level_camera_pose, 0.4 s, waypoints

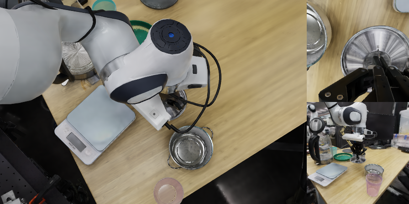R 30 782 279, 0 100 2, -70 -1 71, 4. Camera 861, 0 94 33, 100 0 0
R508695320500600502430499571004

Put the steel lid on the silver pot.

R505695318500600501430499571000
